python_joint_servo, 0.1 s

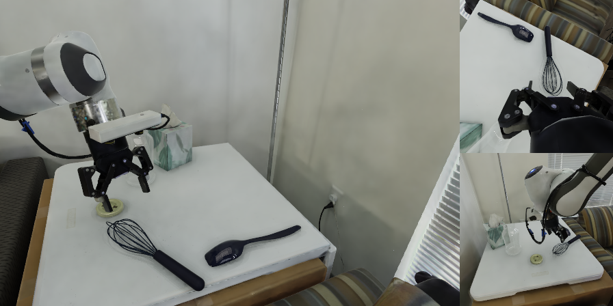R joints 9 45 5 -96 -33 129 -48, 634 84 95, -2 -38 -92, -99 10 -2, 88. Camera 310 -354 477, 77 46 -44, 54 -84 6
arm.servo_j([0.160, 0.785, 0.093, -1.682, -0.576, 2.251, -0.835])
arm.gripper.move(0.088)

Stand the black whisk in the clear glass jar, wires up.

arm.servo_j([0.152, 0.738, 0.096, -1.765, -0.603, 2.287, -0.866])
